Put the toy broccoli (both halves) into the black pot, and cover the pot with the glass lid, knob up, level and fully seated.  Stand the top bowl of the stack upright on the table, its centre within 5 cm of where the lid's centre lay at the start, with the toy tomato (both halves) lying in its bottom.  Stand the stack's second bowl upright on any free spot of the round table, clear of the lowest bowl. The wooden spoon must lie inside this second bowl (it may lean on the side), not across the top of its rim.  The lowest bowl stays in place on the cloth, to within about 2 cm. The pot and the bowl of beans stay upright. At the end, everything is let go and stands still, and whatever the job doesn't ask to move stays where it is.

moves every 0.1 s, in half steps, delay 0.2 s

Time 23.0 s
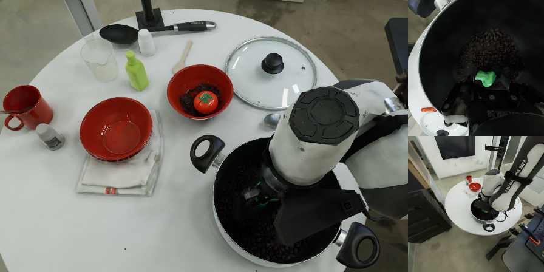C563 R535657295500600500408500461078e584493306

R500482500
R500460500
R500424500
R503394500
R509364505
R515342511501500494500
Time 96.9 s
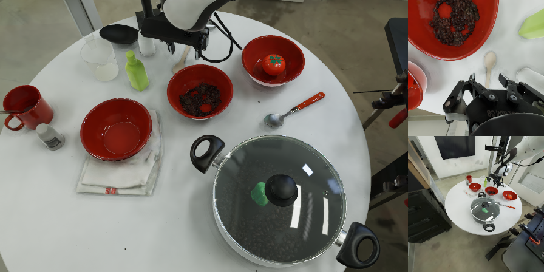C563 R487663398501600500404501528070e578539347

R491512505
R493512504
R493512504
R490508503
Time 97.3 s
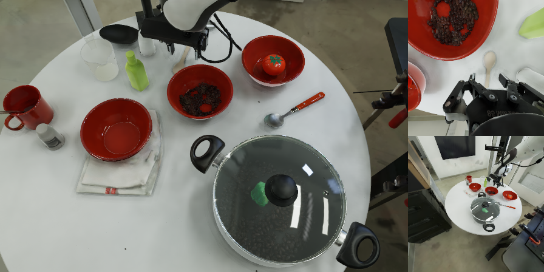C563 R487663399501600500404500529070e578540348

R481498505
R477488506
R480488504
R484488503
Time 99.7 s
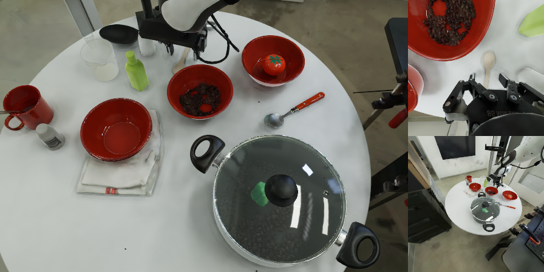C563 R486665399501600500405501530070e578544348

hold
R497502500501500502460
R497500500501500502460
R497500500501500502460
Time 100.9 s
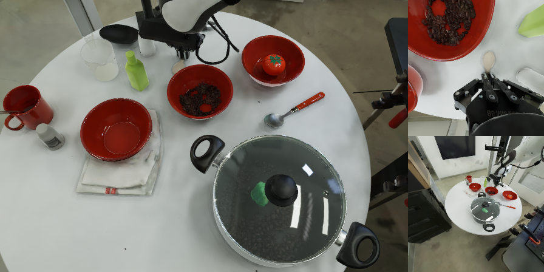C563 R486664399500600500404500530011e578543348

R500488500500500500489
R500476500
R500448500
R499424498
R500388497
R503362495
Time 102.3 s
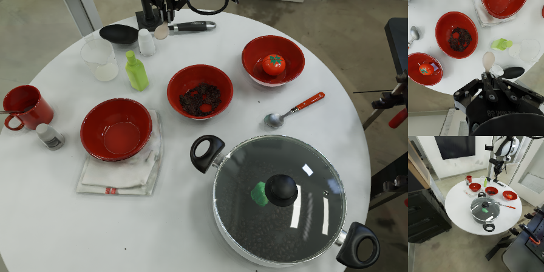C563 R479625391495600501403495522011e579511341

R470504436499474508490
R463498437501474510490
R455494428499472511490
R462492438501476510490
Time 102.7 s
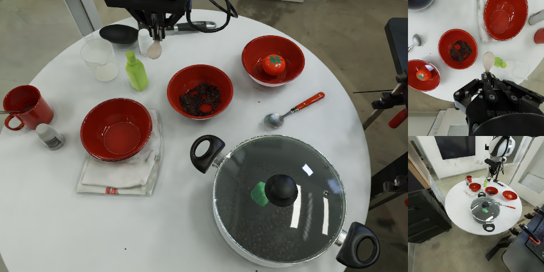C563 R474625378492600498401492510011e579509337

R459492435501474510490
R458492434501472510490
R451492426502470512490
R460494442501476510490
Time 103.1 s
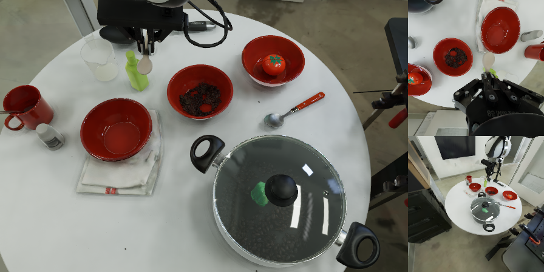C563 R468625367487599496401487499011e578509334

R457496439502476512490
R453498438502474512490
R447500430502472512490
R454502445502476509490
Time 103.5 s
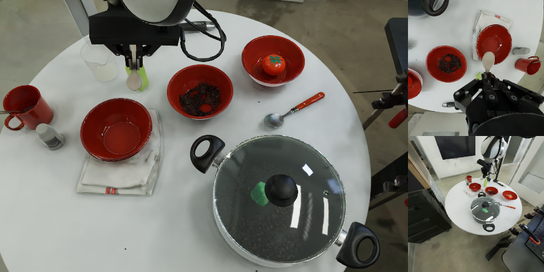C563 R463624356483598494402482487011e578509331

R448510441502476512490
R441516442503474513490
R432522434502472514490
R439522449502476512490
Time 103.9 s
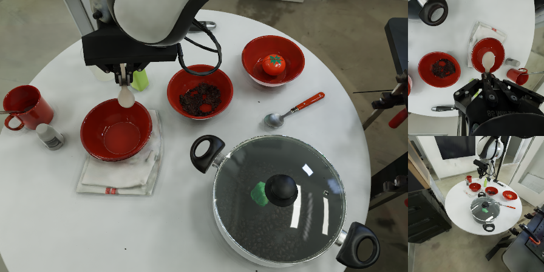C563 R459624345480598492405478477011e577509329

R446546467502482512490
R452568483502486509490
R455590490502488509490
R458576496502492509490
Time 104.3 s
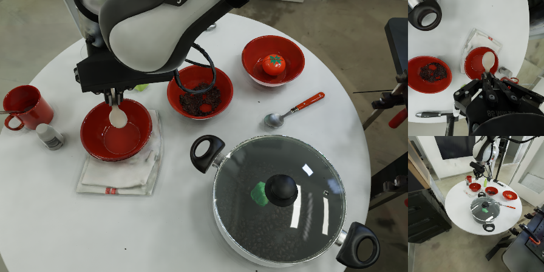C563 R455627336477597489409475467011e575513327

R460580502502494509490
R463576505501496507490
R464572507502496506490
R465552508501496507490
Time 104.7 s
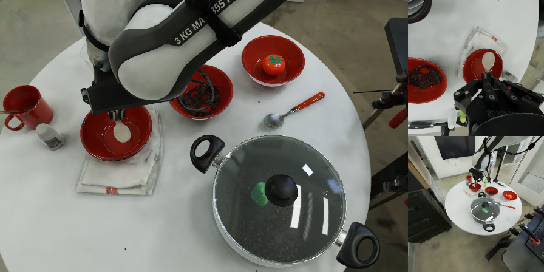C563 R454639334477597489410474464011e573522326

R465546508501498507490
R468540508501498507490
R470536507501498507490
R470532507502498506490
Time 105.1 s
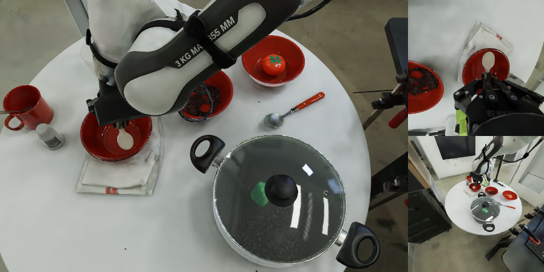C563 R453647334477597489410474464011e572530326

R471528506502498506490
R472526507501498504490
R475526508
R476522509
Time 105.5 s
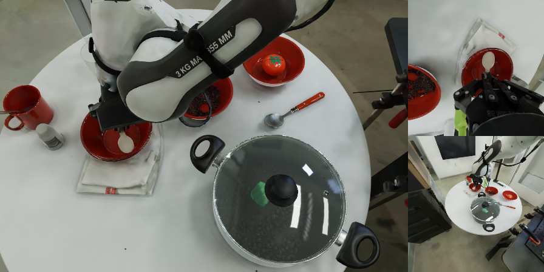C563 R453651334476596489410474464011e572534326

R478524508
R479524509
R481518508
R481514508
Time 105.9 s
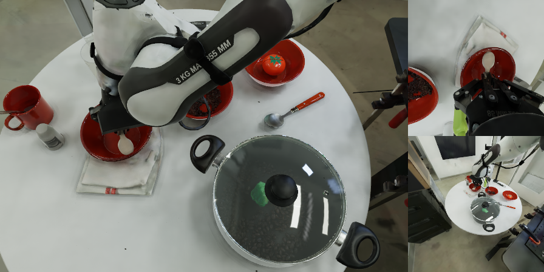C563 R452653334476596489411473464011e572537326

R482508507
R482506507
R485504507
R485506507
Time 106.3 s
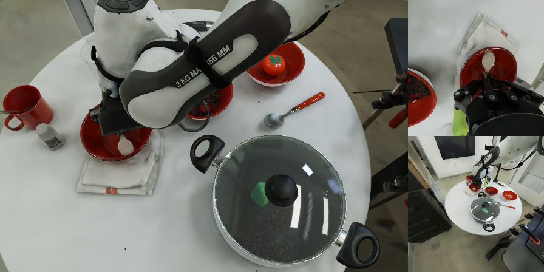C563 R452655334475596489411473464011e572540326

R485502507
R480492507
R482490507
R485492507
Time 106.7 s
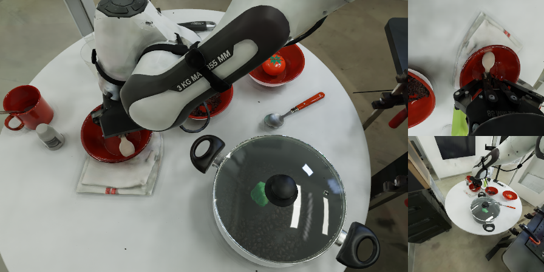C563 R452657334476597489411474463011e572542326

R487490506
R490490506
R490490506
R490490506501500504514
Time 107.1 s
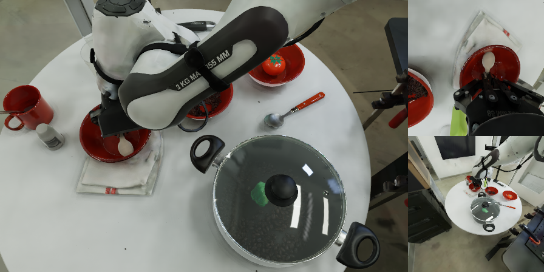C563 R451657334476596489411474463011e572543327

R490490506501500504513
R490490506501500504513
R488488505499502506505
R484482503
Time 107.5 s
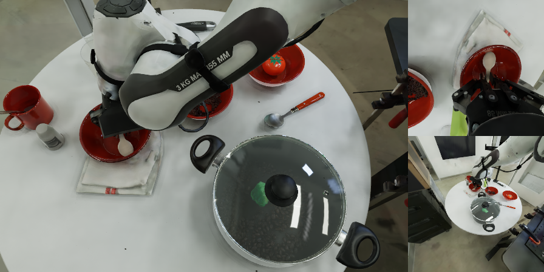C563 R451657334476597489411474462021e572543327

R486484502
R492488499
R496494498
R500496497
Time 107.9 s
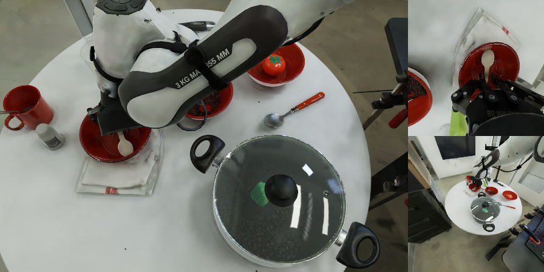C563 R450656335474596489411472463024e572544327

R503498497
R504498499
R504498499
R504500499
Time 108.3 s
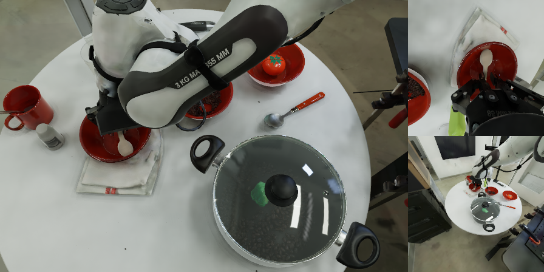C563 R449656335473596489412471463024e572544327

R504500499
R504500499
R504500499
R504498499
R504498499
R503498500
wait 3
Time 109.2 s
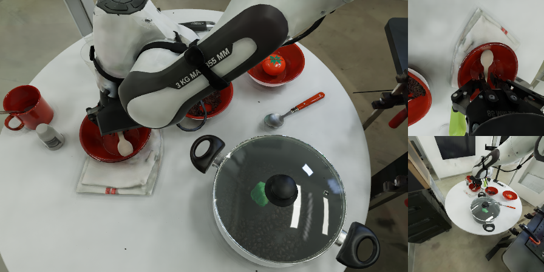C563 R450656335474596489411472463024e572543327

hold
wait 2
R504482502
R508464504
R523438509
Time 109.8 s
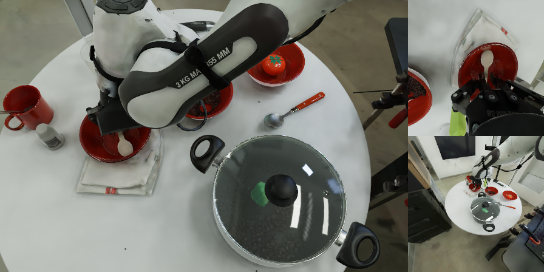C563 R450655335474596489411472463024e572542327

R537416513497500500500
R565424521494498505500
R589440525492498509500
R599462522491496511500
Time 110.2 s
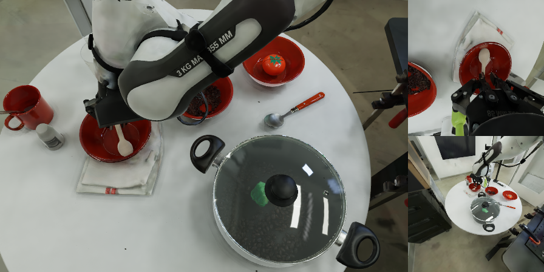C563 R450648336472595490412470464024e573533328

R602482516491496511500
R594492510491496511500
R575494505492496509500
R550504500494498508500
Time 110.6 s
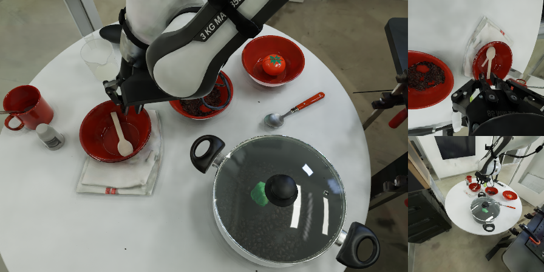C563 R461643341466593487414463465024e576518335

R529512497495498507500
R510516494497498505500
R499518493
R491518495
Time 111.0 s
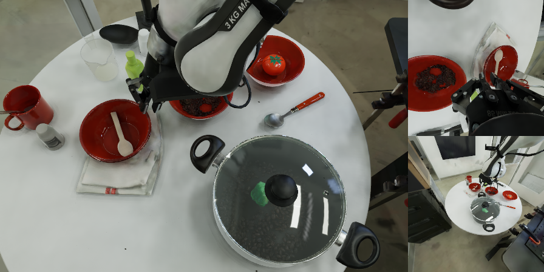C563 R469645342463592485415460465024e578513340

R485518497
R480520498
R479524500
R477524498
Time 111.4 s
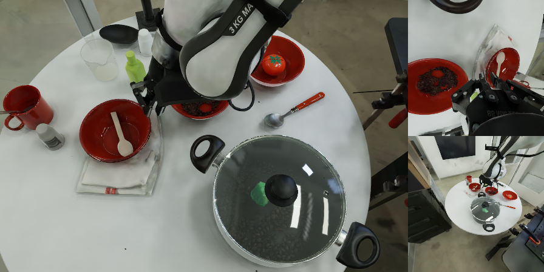C563 R471646341463592485415460465024e579513340

R476524499
R473520499
R472516500497500505500
R470514502497500505500
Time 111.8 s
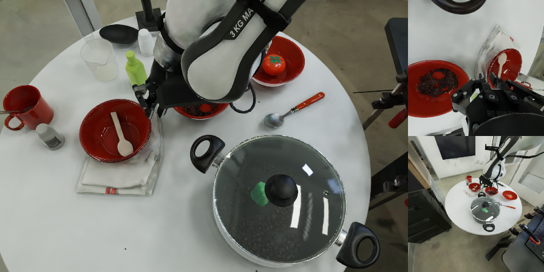C563 R472648341463592485415460465024e578514340

R469512503497500505500
R470512504497500505500
R471512503
R473510505
R474504506
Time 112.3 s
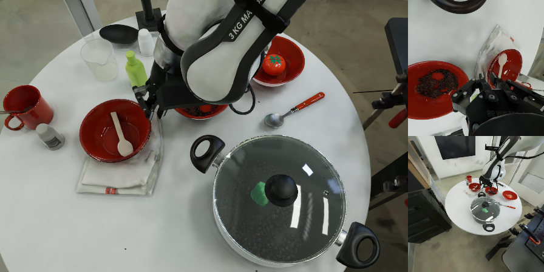C563 R471649340463592484415460465024e578515340

R480496507
R487492506
R494492502
R500494500
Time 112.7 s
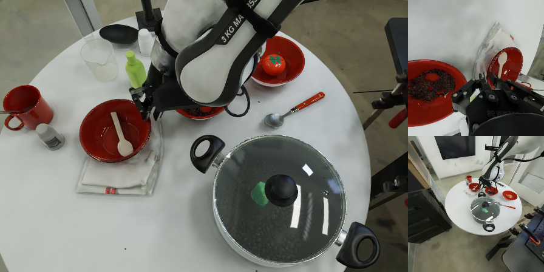C563 R468651341461591483416458465024e577518341

R505496496
R507498496
R507500496
R507500499
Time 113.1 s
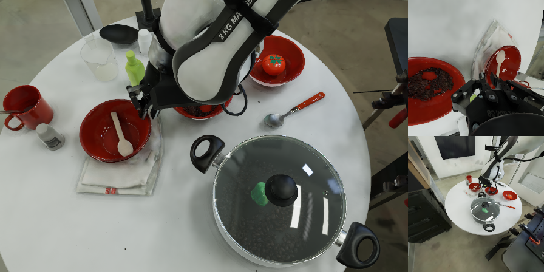C563 R467650341460590483417457465024e577519341

R507500499
R507500499
R507500499
R507500499
R507498499
R506498501
R503496500
R503496500
R503496500
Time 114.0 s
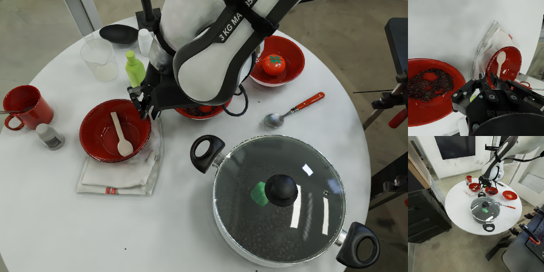C563 R468650341461591483416458465024e577518341

R503494500
R504494502
R504494502
R504496502
R503498503
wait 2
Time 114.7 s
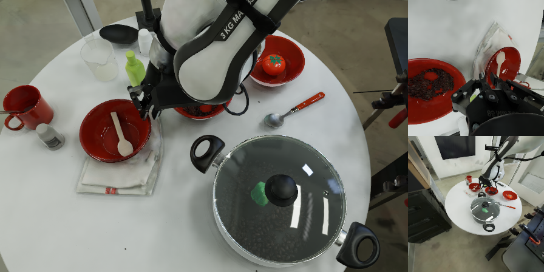C563 R468649341461591483416458465024e578518341

hold
hold
hold
hold
R500502500
hold
R500504500
R500504500
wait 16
R496500501
R496500501
R496500501
R496500501
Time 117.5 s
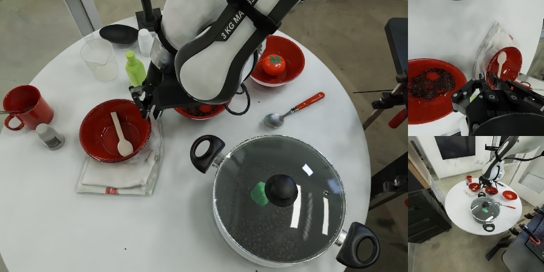C563 R469650341462591483416458465024e578518341

R496500501
R496500501
R496500501
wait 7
R500498497500500500476
R500498497500500500476
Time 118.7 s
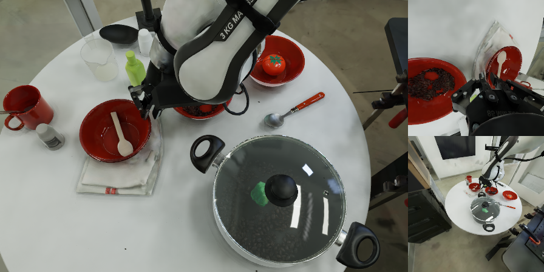C563 R468650342461591483416458465024e577518341

R500500497500500500479
R500500497500500500488
hold
hold
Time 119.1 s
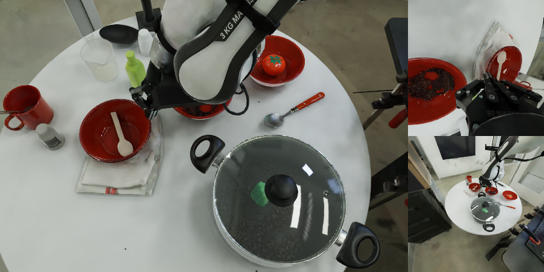C563 R468650342461591483416458465002e577518341

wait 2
R500492497
R500484497
R502474499
R500464500
R501454502
R504446502
R510442499
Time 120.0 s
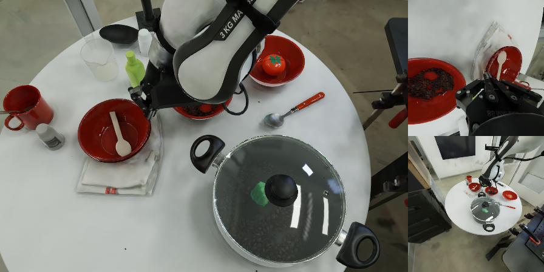C563 R467649341461590483417457465002e578517341

R516442497
R522454495
R525466495499500493498
R526478497499502493498
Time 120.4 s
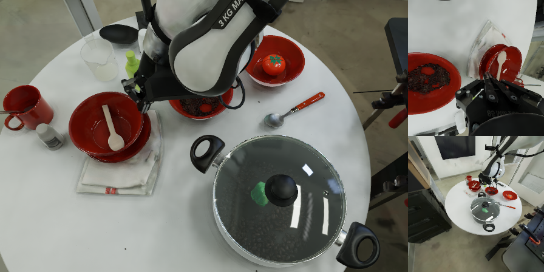C563 R465643342459590484418456464002e578514341

R526484497499502493498
R524488498498502494498
R523486499498502494498
R521486500
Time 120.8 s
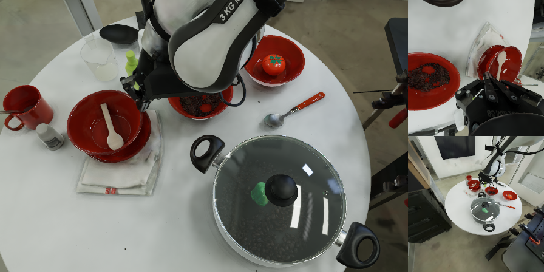C563 R466641341459590484418456464002e579512341

R515488503
R511492504
R505498503
hold
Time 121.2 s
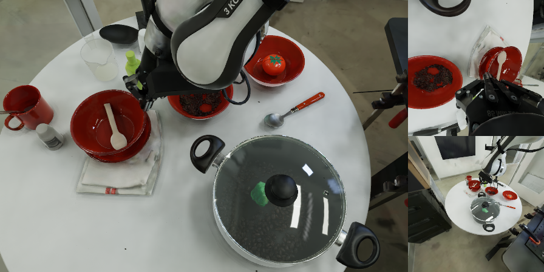C563 R468639341461591483417458465002e580510340

R498504501
R496504501
R496504501
R494504499
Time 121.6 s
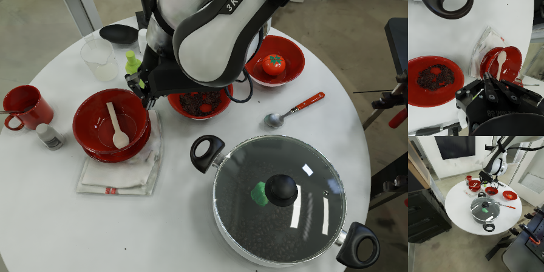C563 R469639341462591483416458465002e580509340

R494502499
R494502499
R494502499
R494502499
R494502499
R494502499
R494502499
R494502499
R494502499
R494502499
R494502499
R496502501
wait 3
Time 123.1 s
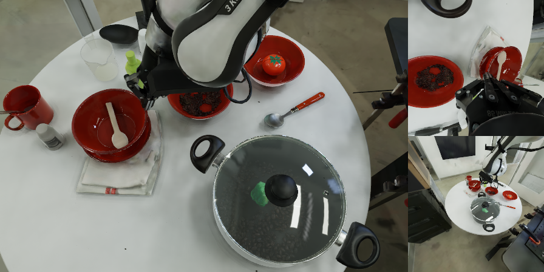C563 R468639341461591483416458465002e580509341

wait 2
R502480499
R502462499
R503428500
R506398501
R513370481
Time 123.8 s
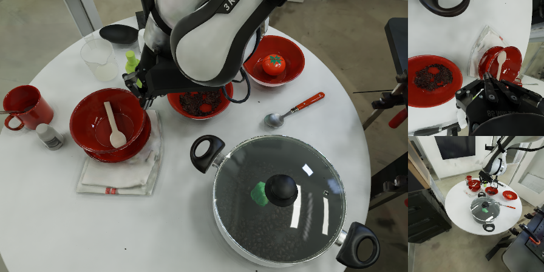C563 R467638341460590483417457465002e580508340

R522356464
R533386433501502494498
R538422411501504492498
R540456399501506492498
